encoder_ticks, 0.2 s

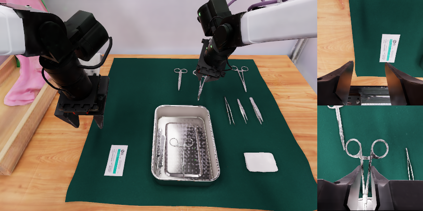R joints 23 112 82 -22 16 35, 459 -136 97, 64 -1 -76, -23 -96 -18, 17. L joints -30 87 65 -53 -9 -28, 255 168 116, 30 0 -95, -1 -100 0, 55. Camera -69 -10 494, 71 2 -70, 2 -100 -1
2313,3319,2985,1794,2225,2444,17,1703,3032,2785,1448,1944,1726,55

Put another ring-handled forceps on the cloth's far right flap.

2252,3390,3086,1786,2139,2353,0,1703,3032,2785,1448,1944,1726,56
